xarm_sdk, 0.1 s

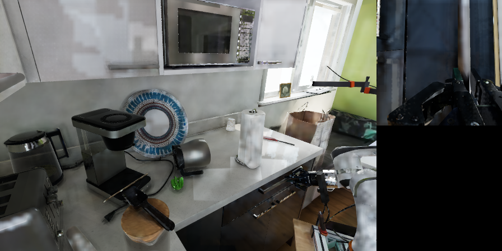R 186 -478 -79, 93 -9 -36, 34 -22 91, 16. Camera 324 535 568, 40 -84 -36, -90 -43 0
arm.set_servo_cartesian([186.4, -478.5, -78.9, 111.7, -10.2, 80.4])
arm.set_gripper_position(156)

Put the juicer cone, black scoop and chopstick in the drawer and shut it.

arm.set_servo_cartesian([153.9, -458.4, -79.9, 111.9, -10.4, 80.5])
arm.set_gripper_position(0)
